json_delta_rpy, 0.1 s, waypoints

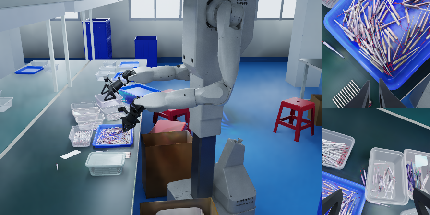R 604 -293 229, 79 -10 -61, 2 -98 18, 89. L 551 46 115, 32 -40 -86, -88 -47 -11, 12. Base. Camera 925 1701 872, -32 -88 -34, -94 34 0

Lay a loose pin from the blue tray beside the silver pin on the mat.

{"right": {"position": {"x": 0.3, "y": 0.0, "z": 0.3}}, "left": {"position": {"x": -4.8, "y": -30.9, "z": -21.8}, "rotation": {"roll": 0.7, "pitch": 2.8, "yaw": -8.2}, "grip": 0.13}, "base": {"forward": -0.2, "left": 0.0, "turn_left": 0.0}}
